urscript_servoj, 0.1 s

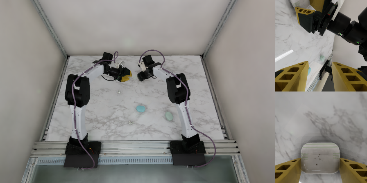R joints 24 138 109 -32 -4 -9, 524 -64 17, 40 25 -88, 54 -84 1, 59. L joints -14 125 96 -36 58 -30, 432 38 131, -1 -88 -47, 2 -47 88, 38. Camera -167 -6 951, 51 -1 -86, -1 -100 1
servoj([0.4275, 2.4157, 1.8998, -0.5649, -0.0696, -0.1557]) # right
rq_move(96) # right
servoj([-0.2463, 2.1867, 1.6796, -0.6210, 1.0120, -0.5285]) # left
rq_move(152) # left

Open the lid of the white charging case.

servoj([0.4376, 2.3050, 1.8100, -0.5343, -0.1178, -0.0973]) # right
rq_move(109) # right
servoj([-0.2314, 2.1922, 1.6984, -0.6549, 1.0175, -0.4971]) # left
rq_move(153) # left
